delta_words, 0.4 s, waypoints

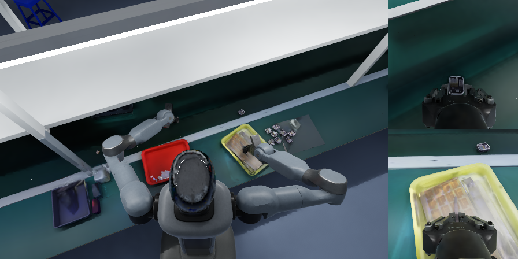R 295 1335 627, -17 85 50, 95 0 33, 7. L -171 1345 853, 9 87 49, 99 -1 -16, 38. Camera 1362, -2 87 50, 100 2 0

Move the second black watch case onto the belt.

R right 1 up 4 away 4 tipaway 0 open 17 L left 1 up 1 away 1 tipaway 0 open 16
